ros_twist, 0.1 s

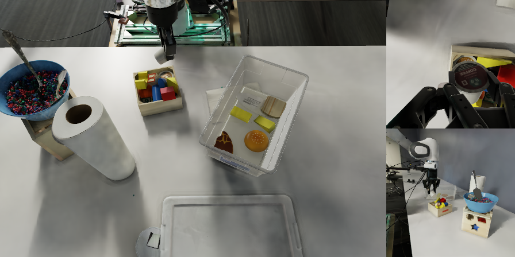R 380 23 149, -2 -2 -100, 95 31 -2, 44. Camera 918 110 670, -48 -2 -88, -1 100 -1

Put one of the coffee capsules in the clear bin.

twist: {linear: {x: 0.105, y: 0.093, z: 0.054}, angular: {x: 0.01, y: -0.07, z: 0.31}}
gripper: {position: 0.004}
